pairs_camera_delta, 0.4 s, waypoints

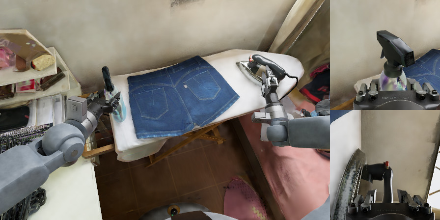R 440 -172 968, 1 -89 45, -5 -45 -89, 43. L -190 -66 800, 22 -50 84, 97 23 -11, 51. Camera 891, 0 -43 -90

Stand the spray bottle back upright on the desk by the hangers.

R: position x=-3 y=+9 z=-5 rotation rx=+0.0 ry=+0.1 rz=+0.0 grip=+1 | L: position x=+0 y=-6 z=-14 rotation rx=+0.7 ry=+0.2 rz=+0.2 grip=-41
